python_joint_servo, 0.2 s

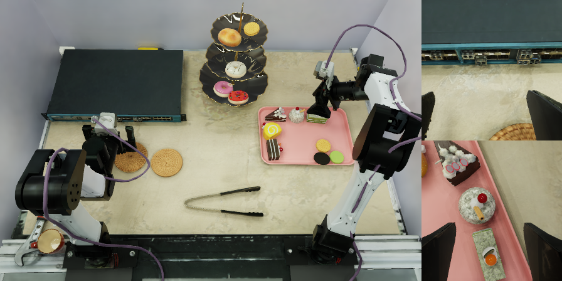R joints -18 120 97 -54 -52 -81, 451 -336 95, 36 71 -61, 91 -40 7, 66. L joints -1 97 14 70 0 2, 369 299 53, 97 -2 -23, -2 -100 -3, 88. Camera -147 16 954, 47 -2 -88, -2 -100 1
right.servo_j([-0.312, 2.100, 1.685, -0.949, -0.907, -1.419])
right.gripper.move(0.066)
left.servo_j([-0.010, 1.685, 0.240, 1.220, 0.003, 0.040])
left.gripper.move(0.088)

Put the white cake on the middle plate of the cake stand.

right.servo_j([-0.313, 2.101, 1.680, -1.024, -0.973, -1.416])
right.gripper.move(0.065)
